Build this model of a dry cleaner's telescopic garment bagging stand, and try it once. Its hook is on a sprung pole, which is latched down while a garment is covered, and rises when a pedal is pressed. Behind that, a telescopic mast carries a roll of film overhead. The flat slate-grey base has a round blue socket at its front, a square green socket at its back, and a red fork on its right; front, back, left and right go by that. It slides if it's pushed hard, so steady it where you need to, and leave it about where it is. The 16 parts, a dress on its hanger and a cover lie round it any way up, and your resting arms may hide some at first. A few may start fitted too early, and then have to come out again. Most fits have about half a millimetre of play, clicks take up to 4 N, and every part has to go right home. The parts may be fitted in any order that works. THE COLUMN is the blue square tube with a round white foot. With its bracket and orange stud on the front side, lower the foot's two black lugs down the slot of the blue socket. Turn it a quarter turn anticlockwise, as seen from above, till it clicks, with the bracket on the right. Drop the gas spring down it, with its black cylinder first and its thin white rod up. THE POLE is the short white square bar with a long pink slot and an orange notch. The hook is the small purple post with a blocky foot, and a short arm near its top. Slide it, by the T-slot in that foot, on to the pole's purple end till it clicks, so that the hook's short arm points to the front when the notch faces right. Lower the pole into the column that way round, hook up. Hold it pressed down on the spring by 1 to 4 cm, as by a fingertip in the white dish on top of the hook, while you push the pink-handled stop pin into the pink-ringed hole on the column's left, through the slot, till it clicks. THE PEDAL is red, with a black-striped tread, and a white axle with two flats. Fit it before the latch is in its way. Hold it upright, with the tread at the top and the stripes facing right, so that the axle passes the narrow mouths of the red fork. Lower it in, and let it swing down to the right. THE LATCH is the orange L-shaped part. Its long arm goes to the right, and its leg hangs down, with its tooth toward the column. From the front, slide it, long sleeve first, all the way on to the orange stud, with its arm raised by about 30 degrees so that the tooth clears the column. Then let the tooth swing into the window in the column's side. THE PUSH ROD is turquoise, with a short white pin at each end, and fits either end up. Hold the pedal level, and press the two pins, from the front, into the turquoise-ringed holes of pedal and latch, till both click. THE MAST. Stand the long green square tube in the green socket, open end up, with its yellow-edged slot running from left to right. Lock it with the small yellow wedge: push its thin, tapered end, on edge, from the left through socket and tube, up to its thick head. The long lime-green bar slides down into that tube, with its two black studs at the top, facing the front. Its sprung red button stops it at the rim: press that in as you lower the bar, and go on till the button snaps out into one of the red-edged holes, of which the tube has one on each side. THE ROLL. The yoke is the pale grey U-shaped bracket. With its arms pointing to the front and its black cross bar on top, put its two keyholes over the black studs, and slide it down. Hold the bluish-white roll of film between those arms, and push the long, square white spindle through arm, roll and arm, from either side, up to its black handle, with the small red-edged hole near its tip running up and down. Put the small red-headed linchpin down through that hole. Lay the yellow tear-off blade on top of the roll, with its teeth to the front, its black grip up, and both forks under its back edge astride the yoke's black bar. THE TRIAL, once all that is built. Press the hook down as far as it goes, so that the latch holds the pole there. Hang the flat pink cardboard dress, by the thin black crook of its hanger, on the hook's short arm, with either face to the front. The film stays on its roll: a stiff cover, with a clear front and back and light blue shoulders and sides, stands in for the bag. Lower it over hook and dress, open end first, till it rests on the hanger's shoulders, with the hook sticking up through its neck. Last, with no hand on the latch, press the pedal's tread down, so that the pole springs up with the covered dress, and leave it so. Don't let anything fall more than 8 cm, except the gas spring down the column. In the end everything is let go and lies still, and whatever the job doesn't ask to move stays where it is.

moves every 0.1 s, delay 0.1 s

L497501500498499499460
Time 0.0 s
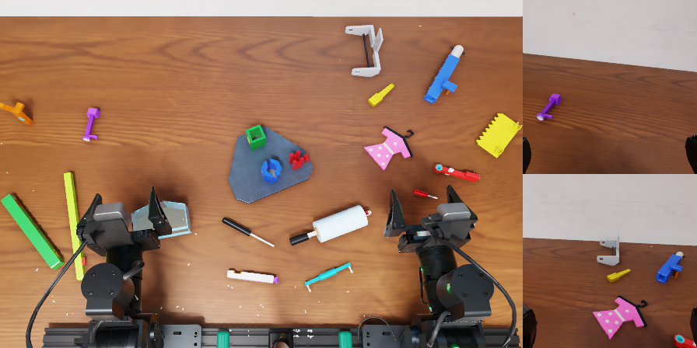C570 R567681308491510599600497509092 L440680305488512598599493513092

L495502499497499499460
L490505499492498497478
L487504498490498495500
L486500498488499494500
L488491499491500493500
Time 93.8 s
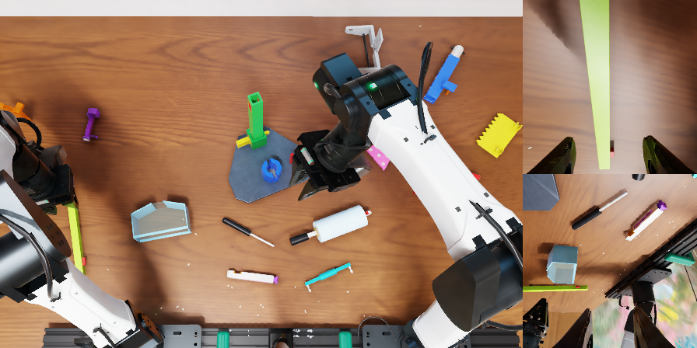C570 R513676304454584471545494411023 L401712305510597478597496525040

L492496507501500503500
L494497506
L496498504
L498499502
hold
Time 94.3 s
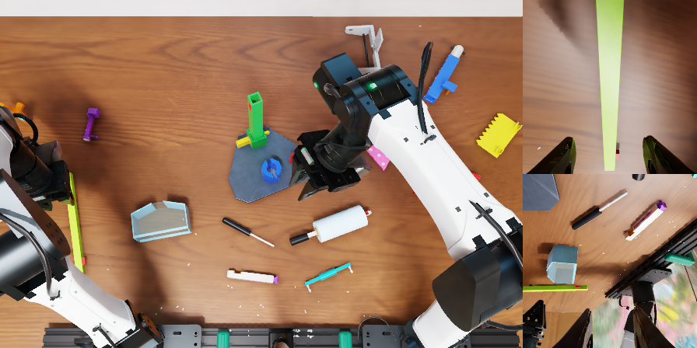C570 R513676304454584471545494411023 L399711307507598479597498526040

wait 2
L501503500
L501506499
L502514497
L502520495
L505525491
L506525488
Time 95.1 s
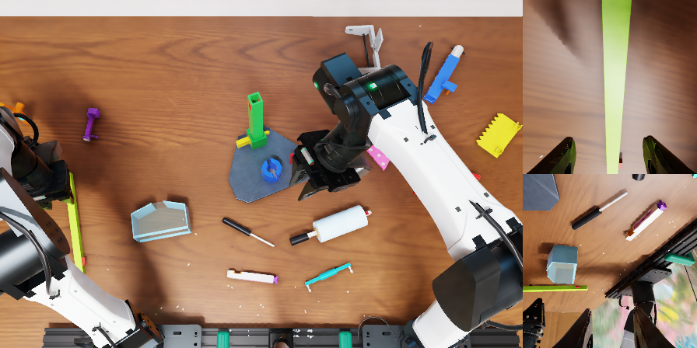C570 R513676304454584471545494411023 L398713308506598481597499526040

L506519489
L505516490
L505516490
L505516490
L505513490
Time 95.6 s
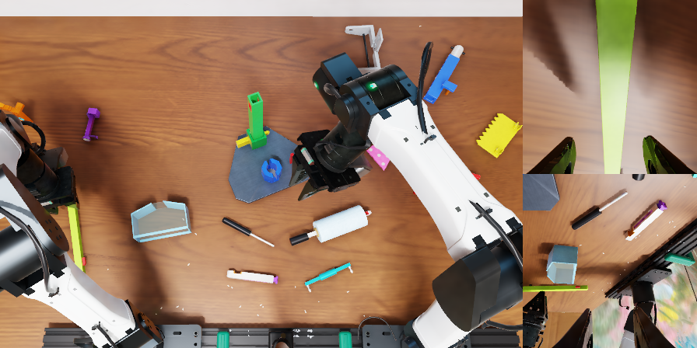C570 R513676304454584471545494411023 L399719307506598480597499526040

L504513491
L504514491
L504514490
L505513490
L504511491
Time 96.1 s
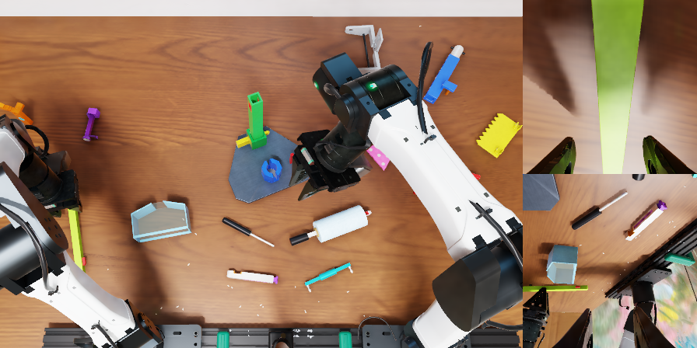C570 R513676304454584471545494411023 L399722306507598480597499526040

L504509491
L504508491
L504508492
L504507492
L504507492
L504505493
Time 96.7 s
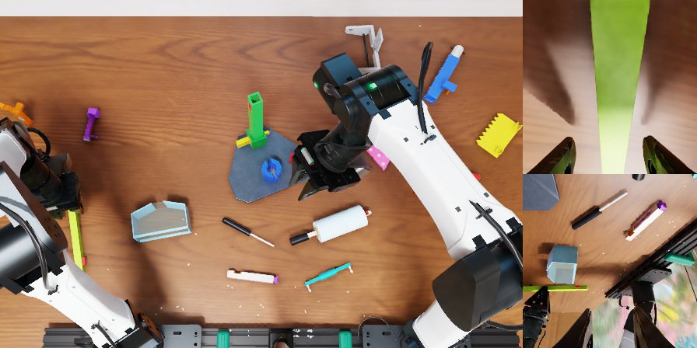C570 R513676304454584471545494411023 L399723305507598479597499526040

L502503497
hold
hold
L500500500501501500460
L500500500501500500460
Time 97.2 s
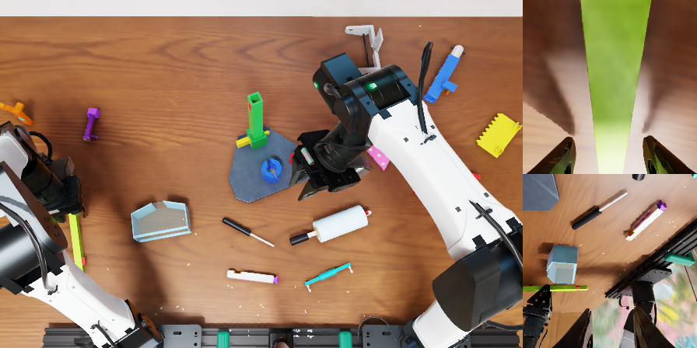C570 R513676304454584471545494411023 L400724304508597479597498526028

L500499500500500500485
L500499500500500500487
L500499500500500500487
L500499500501500500487
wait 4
R499499500502498501500 L500496500
R497498499505496502500 L501494501
R496497499510492503500 L503482502501501500490
R496496500515488505500 L505471503502502499490
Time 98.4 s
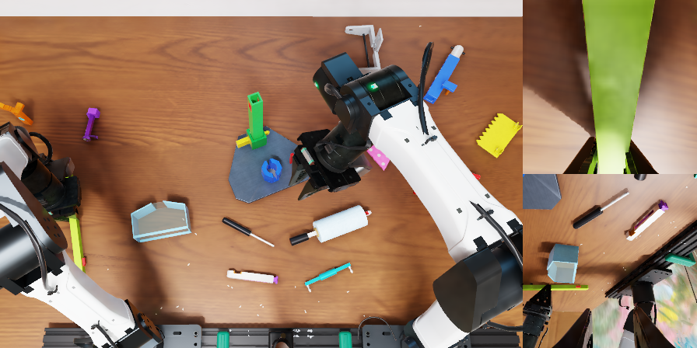C570 R512675304453584473546497411023 L400724303508597478597498526014

R497497500516486505500 L510459505505506498490
R497498499516485504500 L512451512510508497490
R497500498514486503500 L512454515511508497490
R496500498514486503500 L516455517513510495490
R495499498515486503500 L522456517514513493490
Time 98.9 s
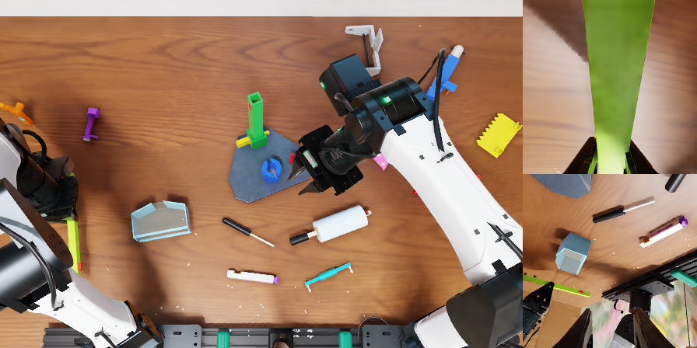C570 R512673306449585483557518420023 L404712300512597479598492520014

R495499498514487503500 L523459517514513493490
R495499497515486503513 L526458519516515492490
R495499498516485504513 L529457518517516490490
R495500497513486503507 L526462516515514492490
R495499498514486503500 L527461517516514491490
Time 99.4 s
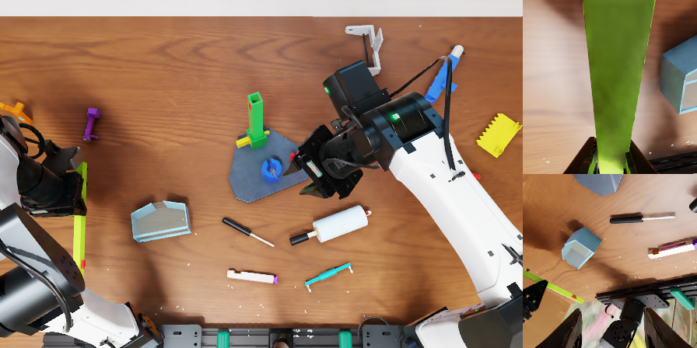C570 R511672307445583494566538435036 L414699301521597489598479501014

R494499499516485504500 L531460516516516490490
R495500497513487503500 L526465515515513491490
R495499497515486503500 L529464516517514491490
R495498499517485504500 L533462514517516489490
R495499498513487503500 L528467513515513491490
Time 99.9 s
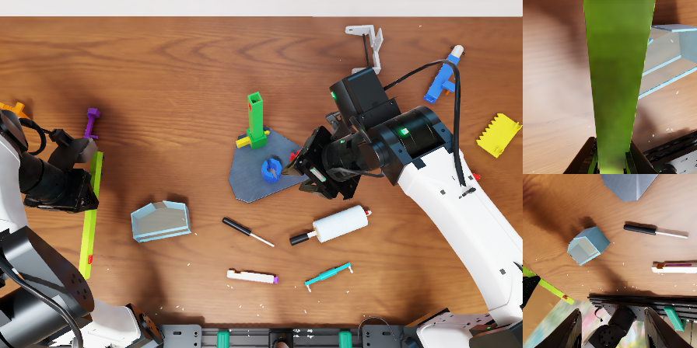C570 R510671308441581501570552452036 L423691302531595495594469485014

R495498497513486503500 L529467514517514490490
R493498499516484504500 L533467512517516489490
R493497499519482506500 L540464512518519487490
R493496497520481507500 L542463513520519486490
R492495496520480507500 L543466513521519485490
